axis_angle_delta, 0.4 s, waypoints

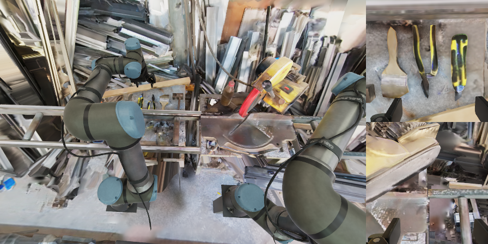R 376 -690 419, 47 0 -88, 0 -100 0, 88. L 627 253 183, -2 0 -100, -1 100 0, 87. Camera -101 -21 1034, 49 2 -87, 4 -100 0

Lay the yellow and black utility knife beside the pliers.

left position: -0.2 -0.6 0.9; rotation: -0.01 -1.00 0.02 1.2; gripper: 8.7
